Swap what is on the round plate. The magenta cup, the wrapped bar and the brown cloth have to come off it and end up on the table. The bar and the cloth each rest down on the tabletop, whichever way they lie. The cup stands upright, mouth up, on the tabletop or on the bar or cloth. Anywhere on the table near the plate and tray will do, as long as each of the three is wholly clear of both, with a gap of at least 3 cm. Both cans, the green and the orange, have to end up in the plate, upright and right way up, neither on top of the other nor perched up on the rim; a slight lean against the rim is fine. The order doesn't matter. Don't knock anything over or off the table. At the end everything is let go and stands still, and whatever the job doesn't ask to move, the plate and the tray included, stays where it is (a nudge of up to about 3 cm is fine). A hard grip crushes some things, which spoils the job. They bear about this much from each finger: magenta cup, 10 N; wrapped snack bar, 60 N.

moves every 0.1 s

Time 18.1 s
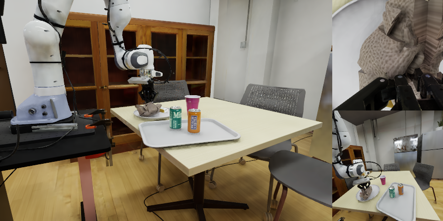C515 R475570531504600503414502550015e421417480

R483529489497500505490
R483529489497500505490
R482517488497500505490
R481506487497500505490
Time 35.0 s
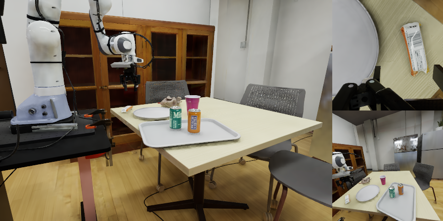C515 R445549552501600499409502542075e400406479

R544482433501521502517
R547494430501521501508
R548500430501522501500
R549502433502522501500
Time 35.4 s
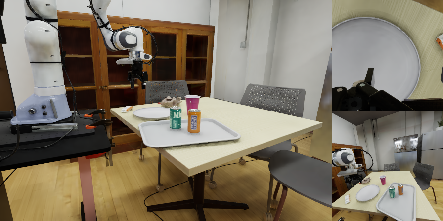C515 R460546531501600498422502562087e397403471

R550501436503522501500
R551501437503522501500
R552501438503522500500
R553501439503522500500
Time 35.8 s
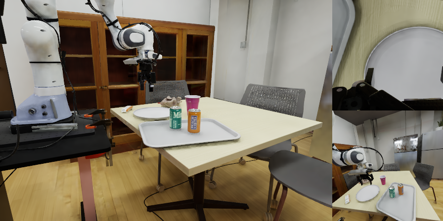C515 R475546510500600498440502580087e400403466

R556501440503523500500
R557502441502523500500
R559505441502523501500
R559508441502524502500
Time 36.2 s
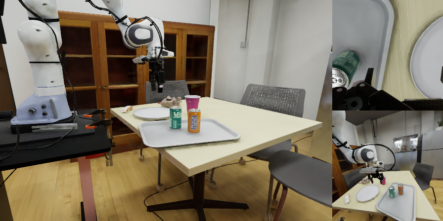C515 R491544490502600499460502592087e404404462

R560509441502525502500
R561510441502525502500
R562511441502525502500
R546511461502517502500
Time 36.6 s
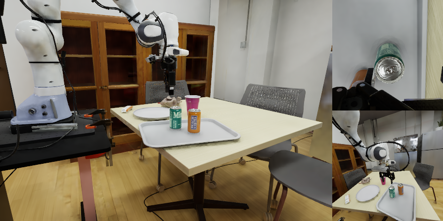C515 R505543473502600499481502598087e411406460

R530512480501510502500
R516512497501505502500
R509510505502502502500
R506508505
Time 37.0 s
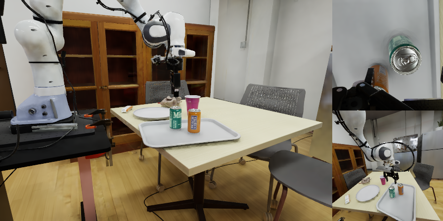C515 R511544467501600499490502599087e416409459

R506507504
R505507504
R504506503
R502504501
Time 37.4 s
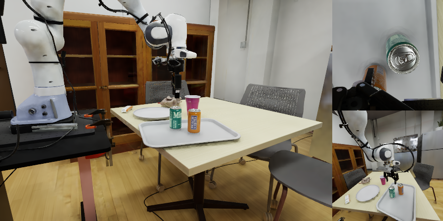C515 R512546468500600500491500600087e418410460

R501502499
R500499498
R499498498
R499498499
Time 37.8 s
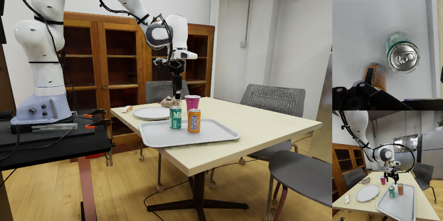C515 R513547468499600500490500600087e419411459

R498498500
R498498500
R498498500
R498498500
R498498500
R498498500
R498498500
R498499500
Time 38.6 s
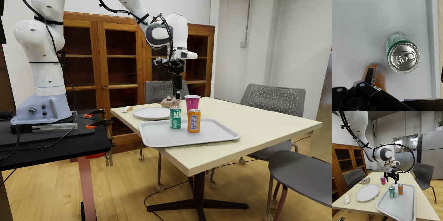C515 R513546468499600500490500599087e419410459

hold
hold
hold
hold
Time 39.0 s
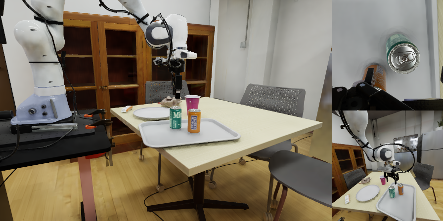C515 R512546468499600500490500599087e418410459

hold
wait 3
R502515501
R502531502
R503542503
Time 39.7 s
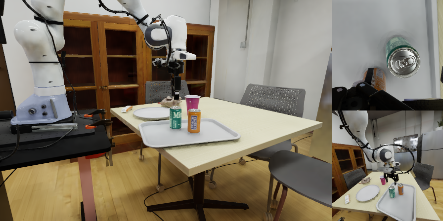C515 R511549468499600500490499599087e419411459

R506550503
R508548503
R509543502
R510531501
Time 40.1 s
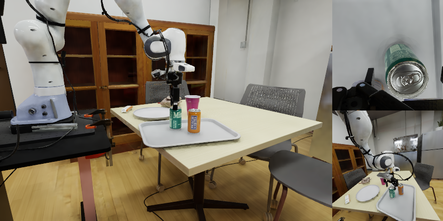C515 R510561469498600500490500599087e425415461

R512522501
R513515501
R513512501
R512510501500500498460
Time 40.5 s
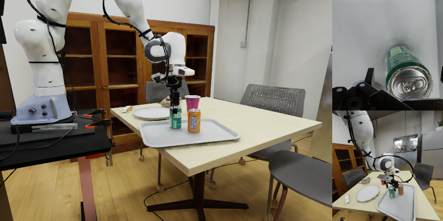C515 R510564469498600500490500599085e427417461

R512509501500500498460
R511508501500500498460
R511508501500500498460
R511508501500500498460
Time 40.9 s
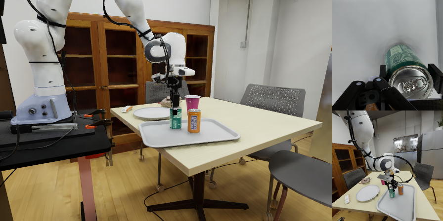C515 R511564469499600500490500599058e428417461

R510508501500500498460
R505494502500500499460
R500480502500500499460
R489467516
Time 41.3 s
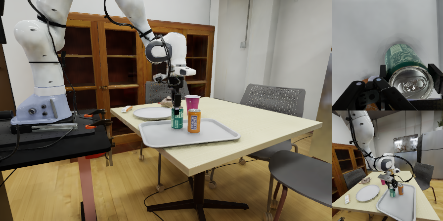C515 R513563469500600500490500599058e428417461

R479453530
R463452551
R448457565
R437467572498502502490
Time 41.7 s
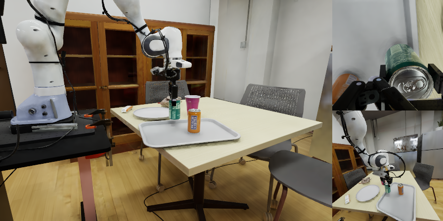C515 R508555485502600502489498599058e421413465

R433477571498502502490
R434483568497502502490
R437485565497502501490
R442488560497502500490
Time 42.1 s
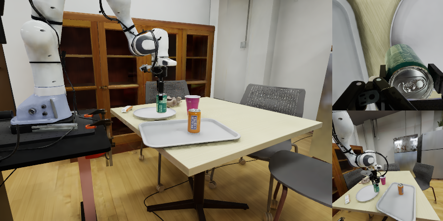C515 R490554510499600502489498599058e414410470

R447491557497502499490
R456499545498502499490
R464505535498502498490
R476513520498502498490
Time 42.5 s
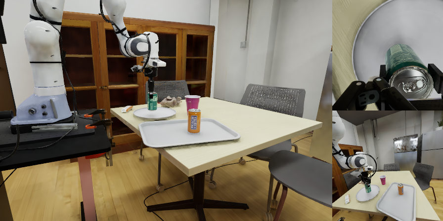C515 R478555526498600502488498599058e411409475

R484520511498502498490
R492521502498502499490
R496520498
R499513496
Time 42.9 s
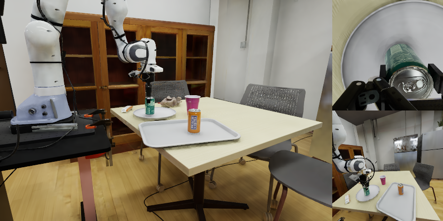C515 R474563529498600501489498599058e414412479

R501506496
R501505496
R500507496
R500507495
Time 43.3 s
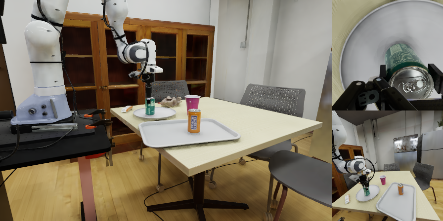C515 R474564529499600502489498599058e415413479

R500507495
R500507495
R500507495
R500507495
R500507495
R500507495
R499507495
R500504497498501499530
R500500499498501499530
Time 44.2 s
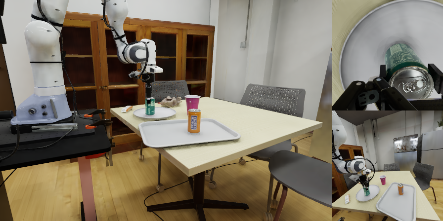C515 R474564529499600502489498599058e415413479

R500501499498501499530
R499499498498501499521
R499480497498501499512
R499461497
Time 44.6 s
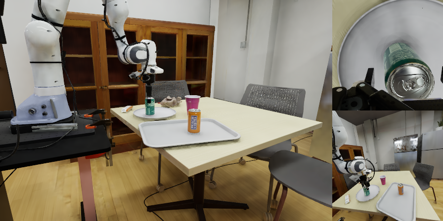C515 R475564530499600502489498599087e415413479

R501446492
R501436486497500500500
R512447465497498500500
R523462446497495501500
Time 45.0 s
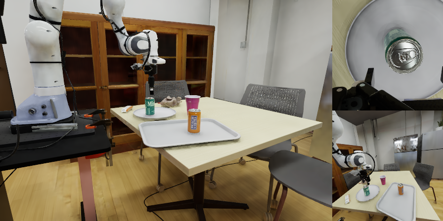C515 R479552530501600502489498599087e410409475

R534478430497492502500
R540489421497491502500
R543493421498490502500
R544494425498490503500
